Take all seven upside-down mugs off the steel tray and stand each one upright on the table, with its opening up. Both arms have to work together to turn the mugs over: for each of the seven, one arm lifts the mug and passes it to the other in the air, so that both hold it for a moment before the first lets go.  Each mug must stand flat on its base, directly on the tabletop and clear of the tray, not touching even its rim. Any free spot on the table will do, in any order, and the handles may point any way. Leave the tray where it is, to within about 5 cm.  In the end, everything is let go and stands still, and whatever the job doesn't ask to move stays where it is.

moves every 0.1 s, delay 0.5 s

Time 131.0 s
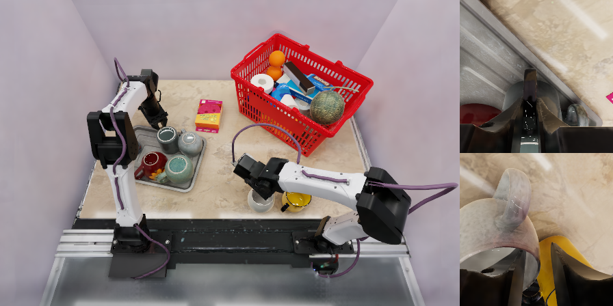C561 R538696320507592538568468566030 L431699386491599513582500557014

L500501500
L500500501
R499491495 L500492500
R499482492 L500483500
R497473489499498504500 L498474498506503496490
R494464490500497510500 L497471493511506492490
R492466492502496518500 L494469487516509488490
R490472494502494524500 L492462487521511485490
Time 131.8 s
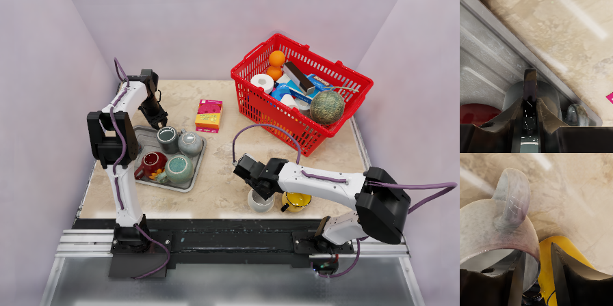C561 R538697320508592538569468565030 L431699387491599513582500557014

R487480496502491526500 L490458493525511483490
R487489496502489526500 L492459496527512482490
R484491500504488526500 L497463494526513480490
R479489502506487527500 L502465491524514478490
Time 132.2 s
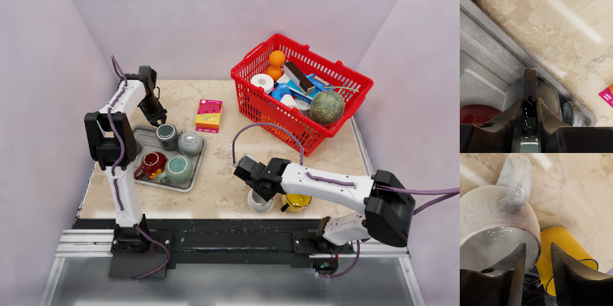C561 R538692317505593538568469566030 L431696387493598519583496555014

R476485504508487528500 L507463488523514476490
R473482506509487529500 L512459486523513474490
R472480507510487529500 L521457482521513471490
R472477507512486529500 L528456479519513469490
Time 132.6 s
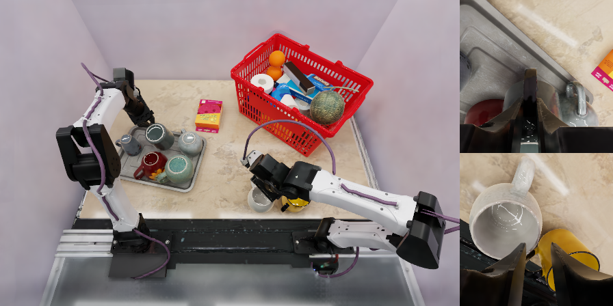C561 R537685315483590541571483568030 L425685383506593538584475548014

R471474507513486529500 L537456476516513467490
R470470507514486530500 L543458473513513466490
R470467508514487530500 L548460472510513465490
R470464508515487529500 L550460471507513464490
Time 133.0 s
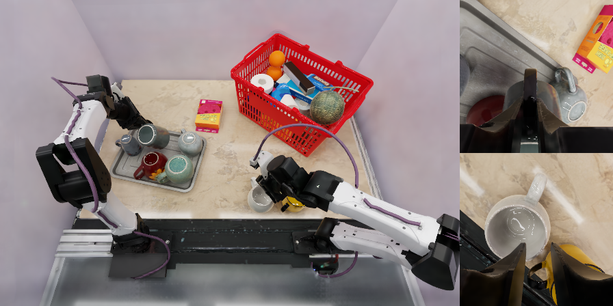C561 R535683315460581544569495573030 L422677378524582552580453537014

R475468507513488523500 L541467477505511470490
R475464506513488523500 L542468477502511470490
R476462506513488524500 L545469475500511469490
R480467504512489521500 L540473477500510472490
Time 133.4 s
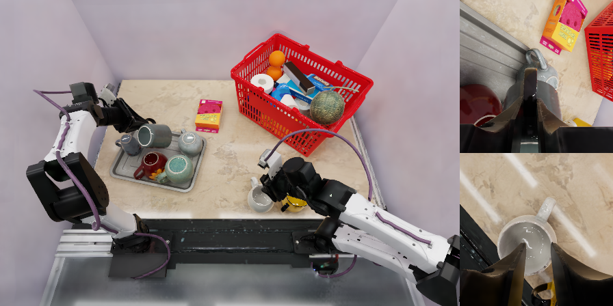C561 R531680317440565547564504577030 L428668372545568558569433526014

R480462504513488523500 L545471474498512471490
R479456503514487524500 L549469473497514470490
R481460502512489522500 L544472475497514473490
R481456501512487523500 L547472473495515472490
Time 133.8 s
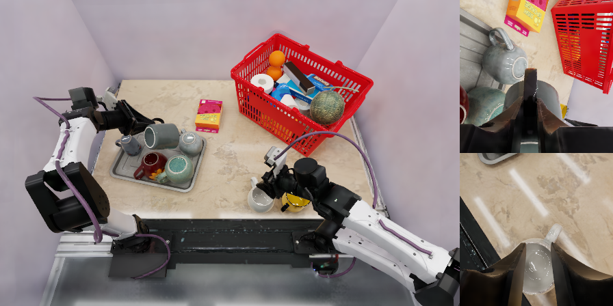C561 R526674318426547547558510581030 L437661367560556557555419521014

R480453501513486524500 L547471473493516471490
R484460501511488520500 L540475475494514474490
R484458499512486520500 L543475473492517473490
R484453497513484521500 L544474473491518473490
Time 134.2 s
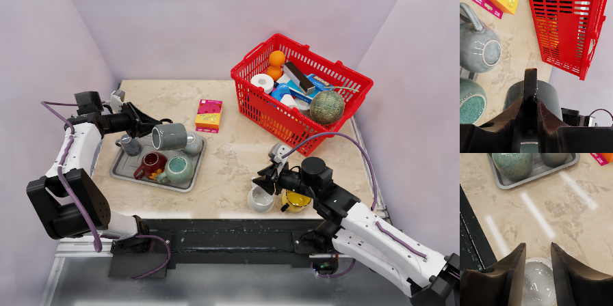C561 R523668320417531545551512585030 L446657362572546552541411521014

R488459497512486518500 L536476476493516477490
R489459496512485517500 L536477475492517477490
R489457494513483517500 L533477476491517478490
R492463494512486514500 L527481478493515482490
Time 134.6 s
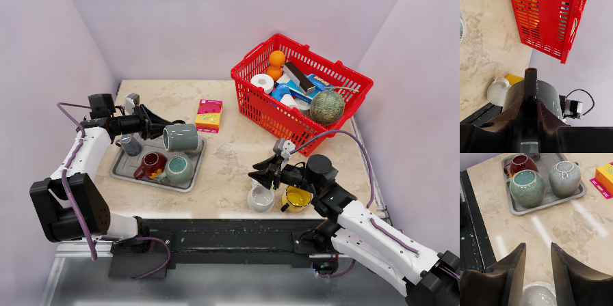C561 R519661322410514541542515589030 L457654359582536544528407524014

R493464494513485513500 L528483477494516484490
R494462492514485512500 L524486480494514486490
R495459493515485512500 L524490481494514488490
R495460493515486511500 L522494482494513490490
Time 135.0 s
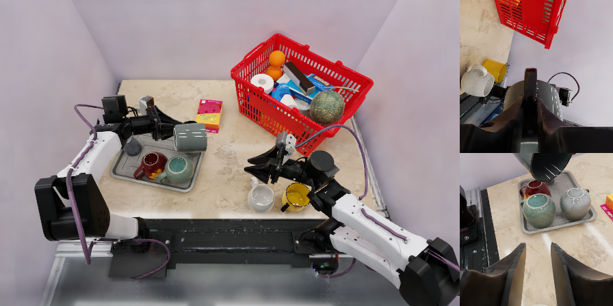C561 R516653324405499532531516594030 L468651356590525535515406529014

R496463493515488509500 L518496485495511492490
R497467493514490507500 L514501487494509494490
R498471494513492506500 L512504488494508495490
R498475495512493505500 L511505488494507496490
